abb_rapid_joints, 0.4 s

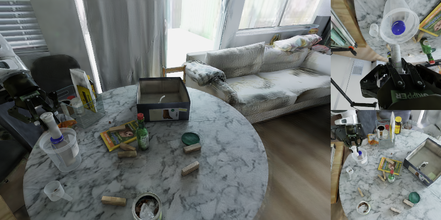R joints 15 -20 10 -151 -38 109 134, 351 2 226, 1 -68 -74, 100 2 1, 28. Camera 222 -526 570, 67 47 -58, 58 -82 1
MoveAbsJ [14.8,-19.7,10.5,-151.4,-38.0,109.0,133.7], vmax, fine, tool0;
g_MoveTo 28.4;

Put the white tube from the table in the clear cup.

MoveAbsJ [15.2,-17.8,10.2,-149.4,-38.2,107.8,134.4], vmax, fine, tool0;
g_MoveTo 0.1;
